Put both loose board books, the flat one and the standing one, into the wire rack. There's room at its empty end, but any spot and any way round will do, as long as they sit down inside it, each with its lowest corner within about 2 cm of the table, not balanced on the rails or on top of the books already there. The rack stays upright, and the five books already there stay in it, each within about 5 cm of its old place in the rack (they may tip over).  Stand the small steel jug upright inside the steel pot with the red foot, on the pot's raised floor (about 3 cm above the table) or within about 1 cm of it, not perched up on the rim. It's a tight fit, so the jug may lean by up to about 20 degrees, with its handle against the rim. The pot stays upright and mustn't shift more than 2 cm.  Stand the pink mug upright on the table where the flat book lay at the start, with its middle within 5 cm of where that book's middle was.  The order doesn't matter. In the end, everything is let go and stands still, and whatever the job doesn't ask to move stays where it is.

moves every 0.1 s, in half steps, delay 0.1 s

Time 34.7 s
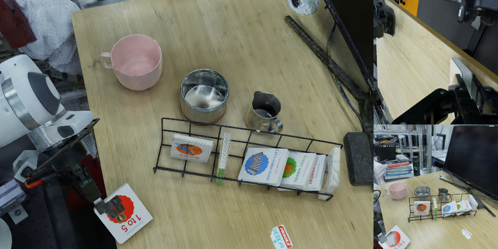C564 R459728310545564437462577551014e411574313

R496506501
R496506501
R496506501
R496506501
R496506501
R496506501
R496506501
R496506501
R496506501
R496506501
R496506501
R511486513514512504490
R527468525526522508490
R541452537538532513490
R553438548544534513490
R562428556543532509490
R567422552540532508490
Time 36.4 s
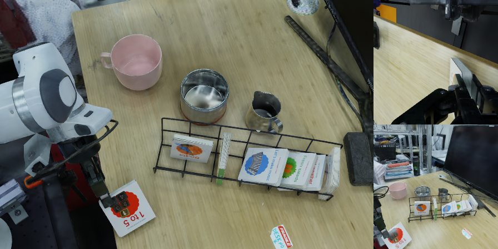C564 R463724314529578444467563570014e407572304

R565422546536532507490
R567424544535532510490
R566430542535532510490
R567434544533534510490
R565442546533534512490
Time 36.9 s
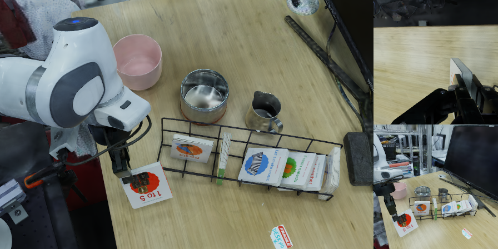C564 R475713324513592464483538591014e401571293

R566448548533532512490
R545464536520522510490
R541474535518518511490
R536484539516518512490
R536488541517518513490
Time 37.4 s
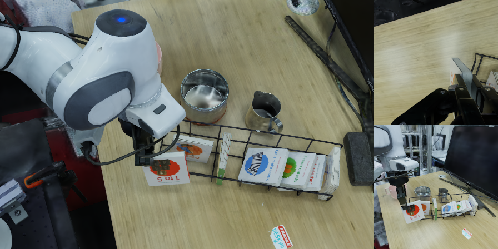C564 R486705331502599486502514599014e402571290

R528494533508510512490
R523500532506508511490
R519506534506506511490
R515508535506506511490
R515508533505506509490
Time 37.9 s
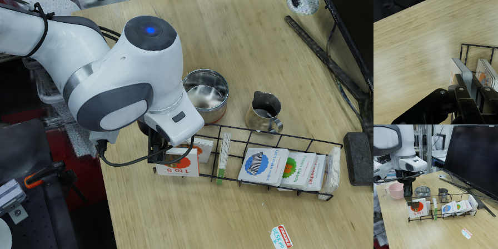C564 R491704334498600495510505599014e405571292

R512508532505504509490
R510508532505504509490
R510506532505504509490
R508506531503502510490
R503504528501498508490
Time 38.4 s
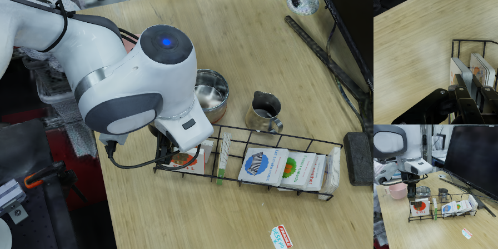C564 R495705336496600502516499599014e408571295

R498502526499496509490
R493502525496496508490
R491500524496496508490
R491500524496496508490
R490500520496496508490
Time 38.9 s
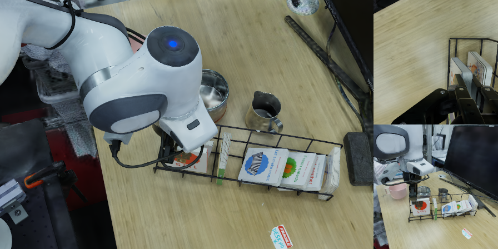C564 R496706337496600502516498599014e410572297

R491500511496498508490
R495498504
R497498497
R499498496
R497498497
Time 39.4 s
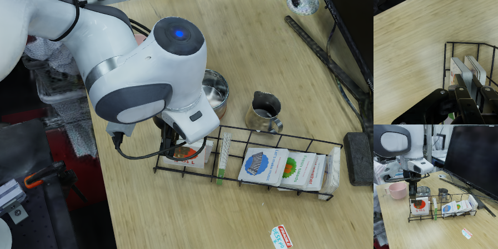C564 R495706339493600500515501599014e411572299

hold
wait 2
R500522500502500506490
R503542501503500510490
R506548498502500512490
R512552498501498508490
